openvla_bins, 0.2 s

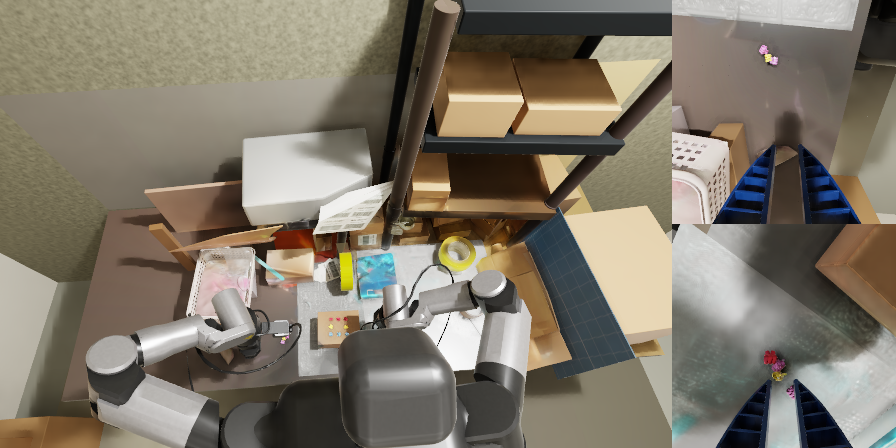R 172 366 1240, 0 49 87, -65 -66 37, 19. L -239 352 1100, 1 49 87, 18 86 -48, 19. Camera 1300, -1 -49 -87

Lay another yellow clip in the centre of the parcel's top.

129 131 131 128 128 128 45 128 128 128 128 128 128 47
